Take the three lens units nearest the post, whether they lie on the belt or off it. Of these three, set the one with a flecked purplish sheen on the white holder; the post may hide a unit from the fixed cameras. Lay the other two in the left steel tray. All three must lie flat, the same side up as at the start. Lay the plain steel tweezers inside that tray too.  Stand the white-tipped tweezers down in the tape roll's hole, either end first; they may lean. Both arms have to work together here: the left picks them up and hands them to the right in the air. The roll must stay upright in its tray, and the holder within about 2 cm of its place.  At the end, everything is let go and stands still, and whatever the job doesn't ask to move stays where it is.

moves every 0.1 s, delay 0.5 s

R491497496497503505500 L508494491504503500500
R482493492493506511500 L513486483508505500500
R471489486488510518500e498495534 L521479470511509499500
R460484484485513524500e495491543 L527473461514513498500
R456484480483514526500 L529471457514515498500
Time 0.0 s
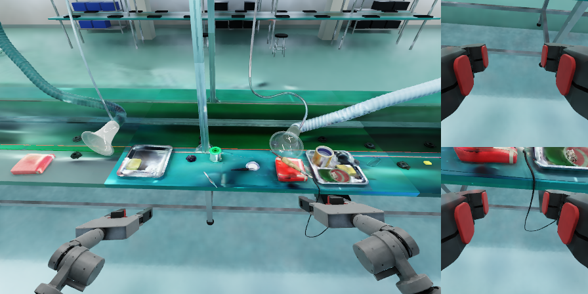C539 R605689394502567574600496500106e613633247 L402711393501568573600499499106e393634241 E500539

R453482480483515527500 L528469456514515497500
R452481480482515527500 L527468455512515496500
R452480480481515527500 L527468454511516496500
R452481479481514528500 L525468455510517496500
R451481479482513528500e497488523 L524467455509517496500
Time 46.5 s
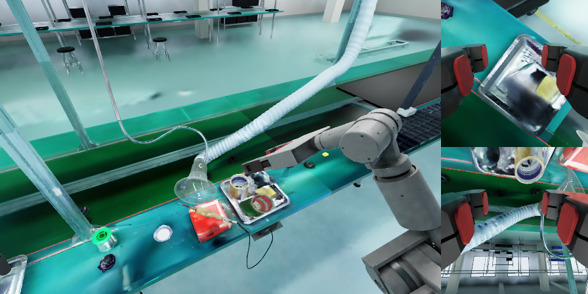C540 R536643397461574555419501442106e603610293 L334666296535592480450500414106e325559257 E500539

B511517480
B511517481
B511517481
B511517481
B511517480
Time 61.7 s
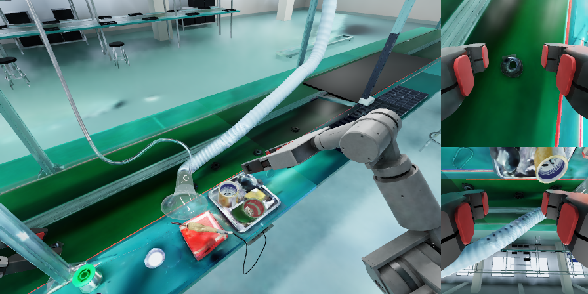C540 R535643399461574555419501441106e602609296 L343687339545571554578499437106e324581222 E500539

L499503501
L499503501
L499504501500501501500
L499504501
L499504501
L499503502501501500500
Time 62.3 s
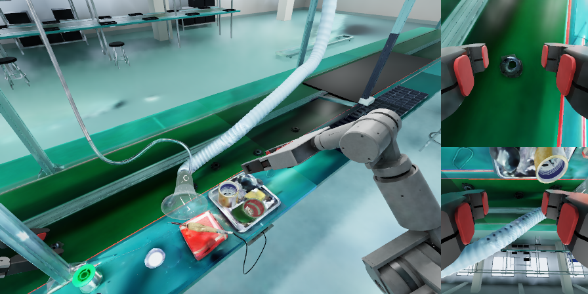C540 R535643399461574555419501441106e602609296 L344688339545571554577500436106e324582223 E500539

L499503502
L500503502501500501500
L500503501
L500504500
L499504500
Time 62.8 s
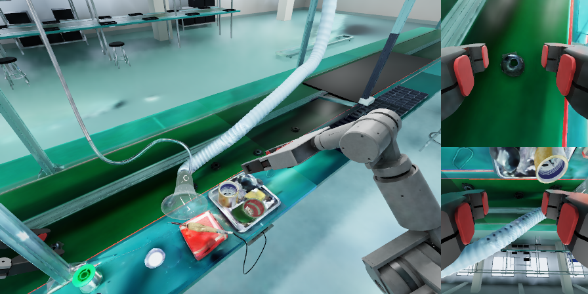C540 R535643399461574555419501441106e602609296 L343691339545572554576501435106e324582224 E500539

L500503500
L500503500
L500503500
L500502500
L499502500
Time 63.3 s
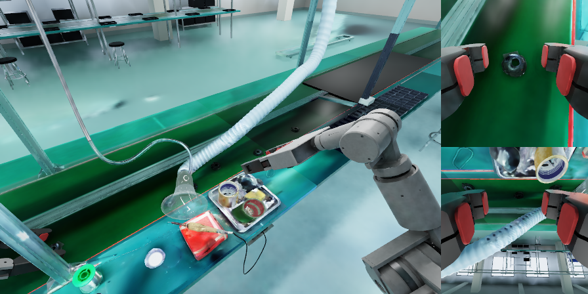C540 R535643399461574555419501441106e602609296 L343692340544571554576503435106e324583225 E500539

L500502500
L500502500
L500500500
L500500500
hold
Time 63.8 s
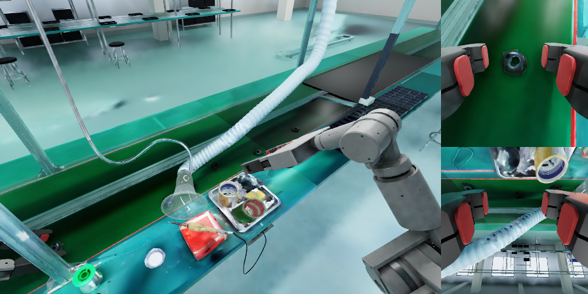C540 R535643399461574555419501441106e602609296 L343693340544571555576503435106e324584225 E500539

L499499500
L500499499
hold
L500500499500500500493
L499500500500500500493
L500501500500500500485
L500500500500500500485
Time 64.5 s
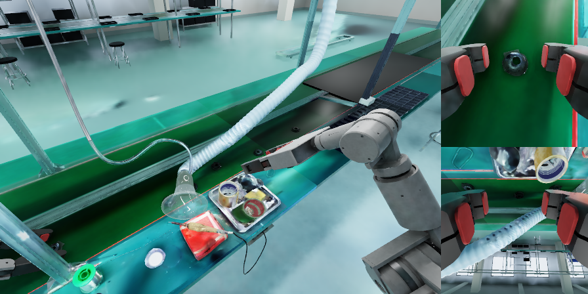C540 R535643399461574555419501441106e602609296 L343693340544571555576503435106e324584225 E500539

L500501500500500500485
L500502500500500500493
L500502500500500500485
L500501500500500500485
L500501499500500500485
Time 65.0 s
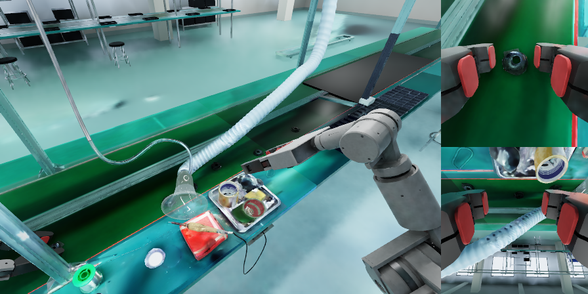C540 R535643399461574555419501441106e602609296 L343694340544571555576503435082e324584225 E500539

L499500500500500500485
L500499500500500500485
L500498500500500500489
L500498500500500500487
L500498500500500500488
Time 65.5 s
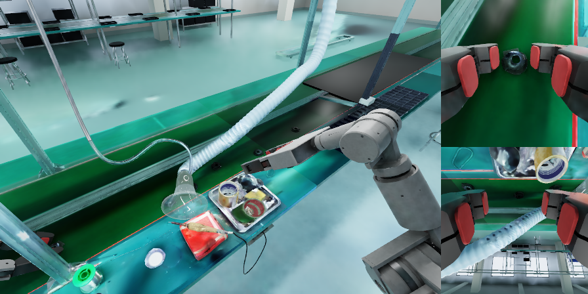C540 R535643399461574555419501441106e602609296 L343694341544571555576503435049e324584225 E500539

L500495500500500500489
L500493500500500500493
L499489500500500500493
L499485499500500500493
L500491499
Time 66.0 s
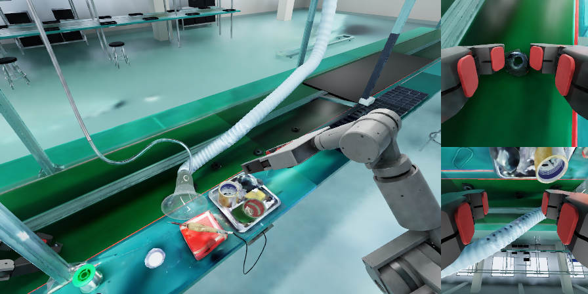C540 R535643399461574555419501441106e602609296 L343694340544571555576503435029e324584225 E500539

hold
hold
hold
hold
L500493509499500500490
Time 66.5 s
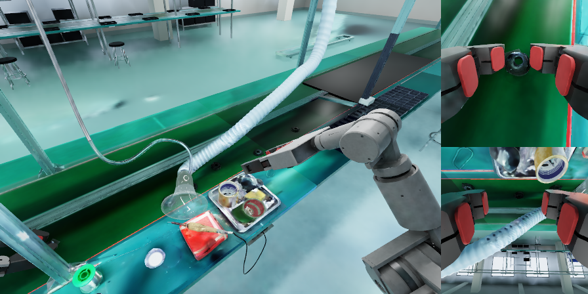C540 R535643399461574555419501441106e602609296 L342688341543571555577503436029e324582223 E500539

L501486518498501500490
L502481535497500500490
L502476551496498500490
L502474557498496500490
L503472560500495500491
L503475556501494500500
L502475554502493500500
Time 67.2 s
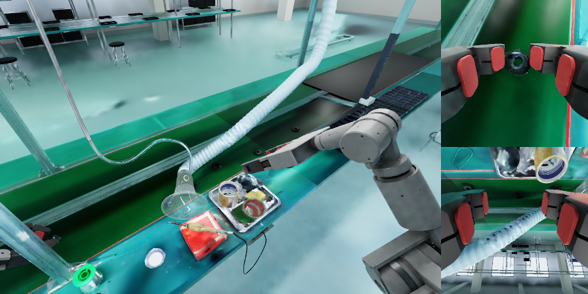C540 R535643399461574555419501441106e602609296 L343685345544573553576501435029e323577230 E500539

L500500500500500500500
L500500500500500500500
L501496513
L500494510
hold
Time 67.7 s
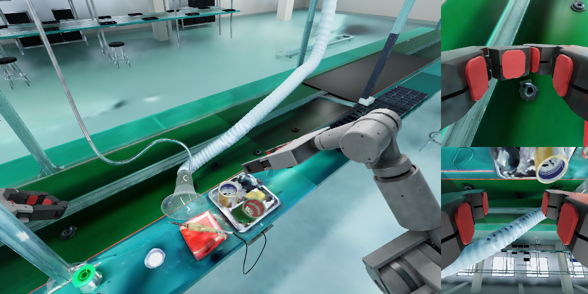C540 R535643399461574555419501441106e602609296 L344671375540573555581500442001e322559255 E500539

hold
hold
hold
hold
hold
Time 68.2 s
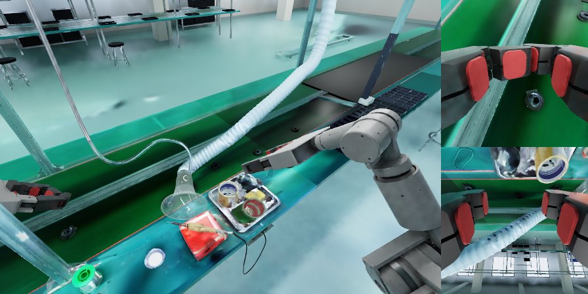C540 R535643399461574555419501441106e602609296 L344669379539573556582500443001e323555259 E500539

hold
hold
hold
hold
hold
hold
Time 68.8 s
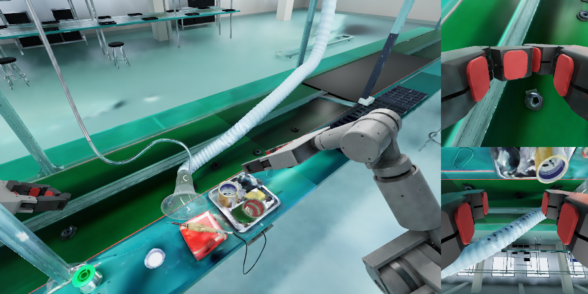C540 R535643399461574555419501441106e602609296 L344669378539573556582500443001e323555259 E500539

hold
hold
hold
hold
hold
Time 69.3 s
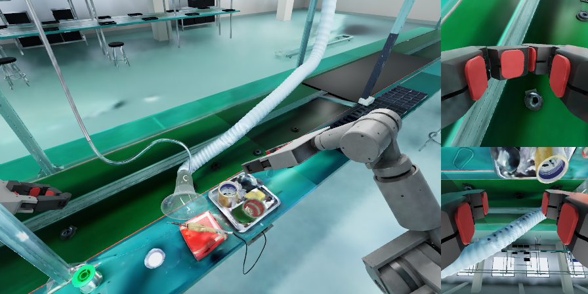C540 R535643399461574555419501441106e602609296 L344669378539573556582500443001e323555259 E500539

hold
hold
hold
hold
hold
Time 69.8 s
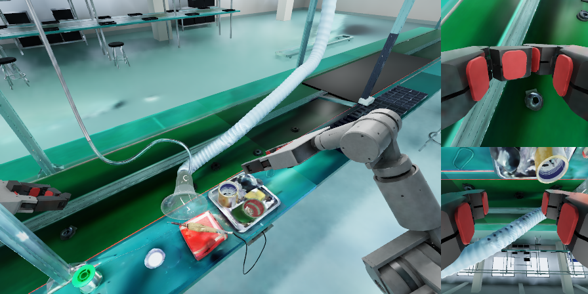C540 R535643399461574555419501441106e602609296 L344669378539573556582500443001e323555259 E500539

hold
hold
hold
hold
hold
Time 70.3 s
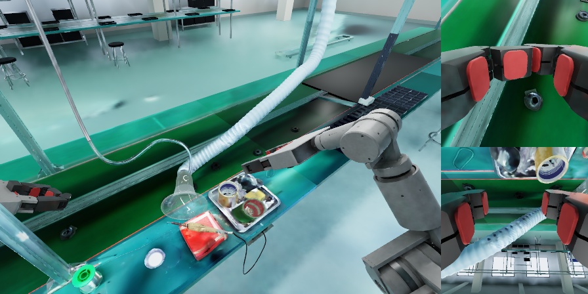C540 R535643399461574555419501441106e602609296 L345669378539573556582500443001e323555259 E500539

hold
hold
hold
hold
hold
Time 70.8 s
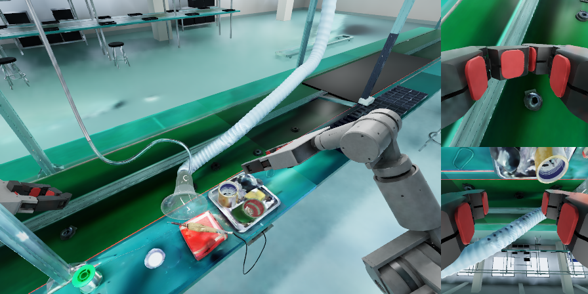C540 R535643399461574555419501441106e602609296 L345669378539573556582500443001e323555259 E500539

hold
hold
hold
hold
hold
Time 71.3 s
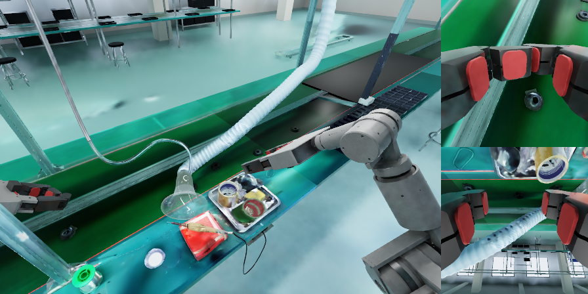C540 R535643399461574555419501441106e602609296 L345669378539573556582500443001e323555259 E500539

hold
hold
hold
hold
hold
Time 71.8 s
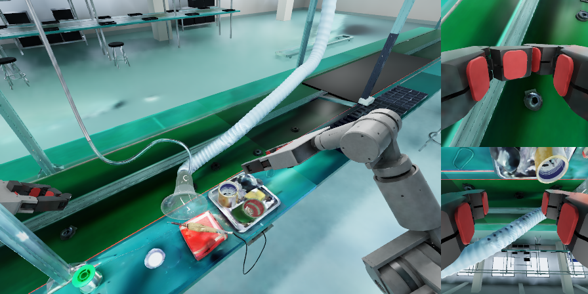C540 R535643399461574555419501441106e602609296 L345669378539573556582500443001e323555259 E500539

hold
hold
hold
hold
hold
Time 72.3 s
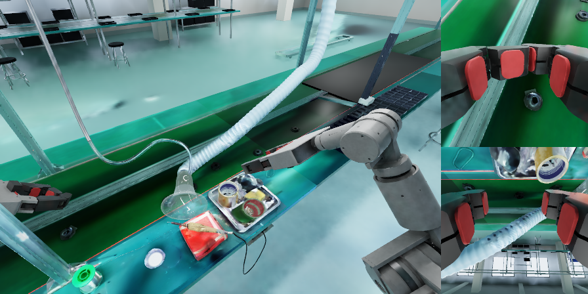C540 R535643399461574555419501441106e602609296 L345669378539573556582500443001e323555259 E500539

hold
hold
hold
hold
hold
